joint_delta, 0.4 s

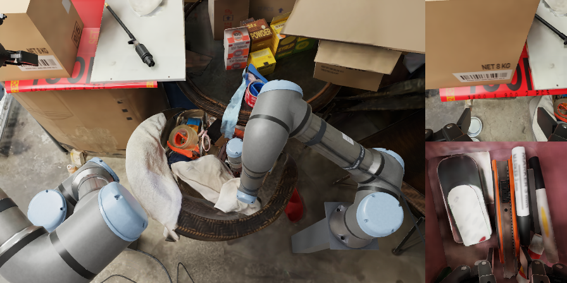R joints -21 -154 -118 -5 89 94, 290 -116 -287, -1 -11 -99, -42 -90 10, 40. L joints -44 -53 -112 -85 70 42, 373 538 438, 48 0 -88, -1 -100 -1, 88. Camera -170 -14 1137, 40 2 -92, 1 -100 -1

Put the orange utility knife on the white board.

R500498497505499489461
